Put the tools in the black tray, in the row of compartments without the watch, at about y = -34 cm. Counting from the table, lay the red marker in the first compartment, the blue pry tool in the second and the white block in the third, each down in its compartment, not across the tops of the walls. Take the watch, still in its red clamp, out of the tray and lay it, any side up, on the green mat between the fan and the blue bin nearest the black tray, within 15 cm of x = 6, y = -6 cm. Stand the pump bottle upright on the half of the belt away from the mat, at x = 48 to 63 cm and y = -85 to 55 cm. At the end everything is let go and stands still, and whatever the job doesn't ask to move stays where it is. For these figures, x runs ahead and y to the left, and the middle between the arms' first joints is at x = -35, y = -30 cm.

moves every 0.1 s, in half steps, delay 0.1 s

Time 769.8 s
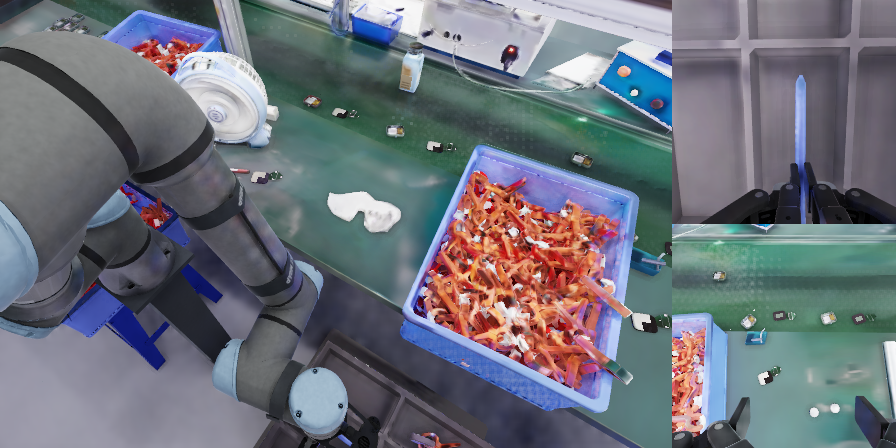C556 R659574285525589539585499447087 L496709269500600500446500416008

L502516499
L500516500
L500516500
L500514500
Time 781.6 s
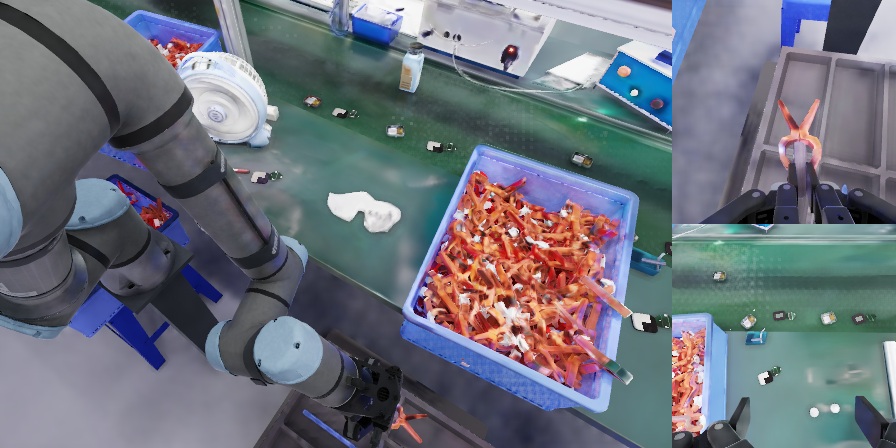C556 R659574285525589539585499447087 L519681274548587489466507406012

L393418552
L392416553
L388414555
L375406561
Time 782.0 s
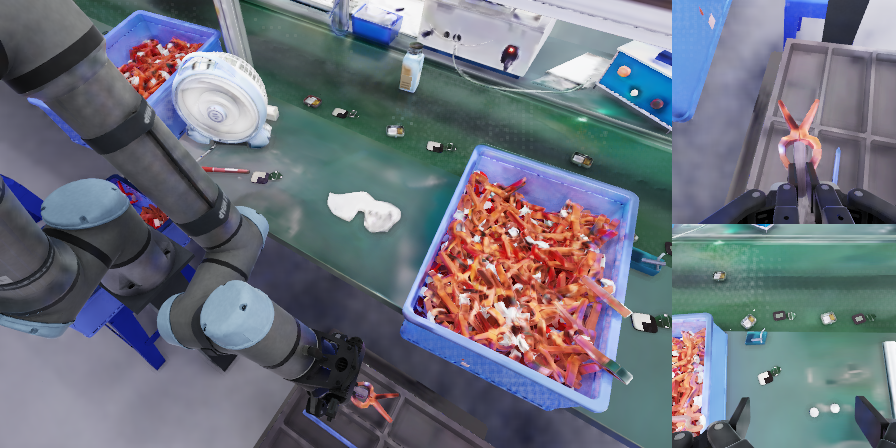C556 R659574285525589539585499447087 L506669281548587489466507406012

L364398565
L392422550
L391420551
L387418553
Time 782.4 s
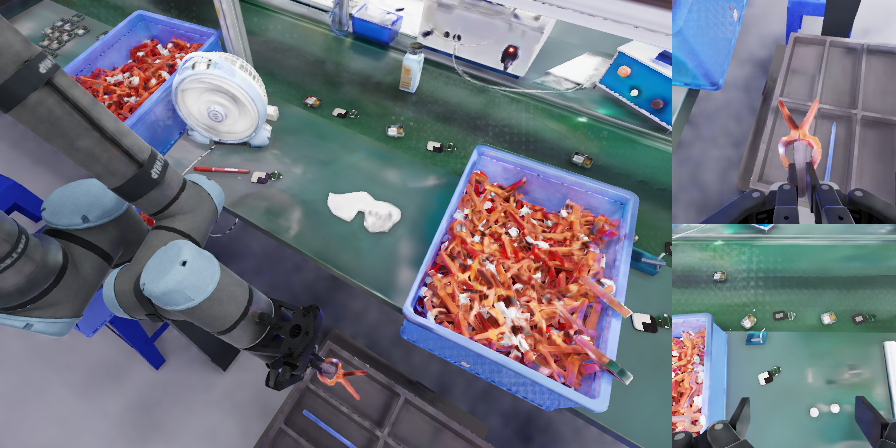C556 R659574285525589539585499447087 L493659287548587489466507406012

L375406561
L364398565
L392422550
L389422552
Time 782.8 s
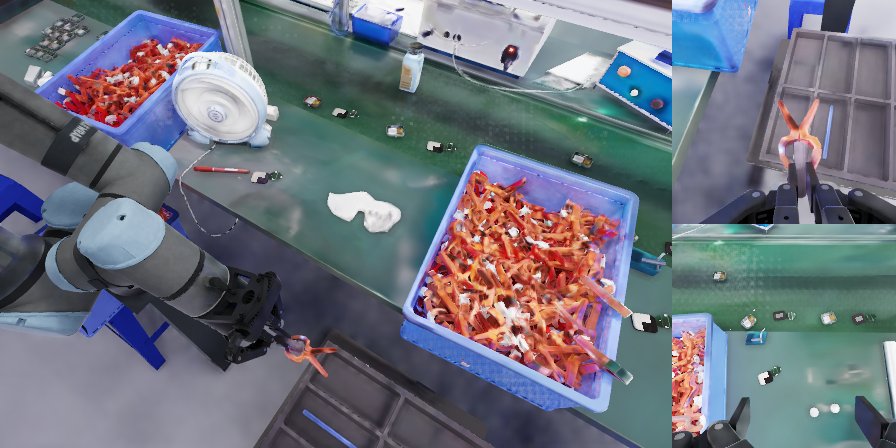C556 R659574285525589539585499447087 L477646295548587489466507406012

L421448535
L445464525
L466482514
L483492506
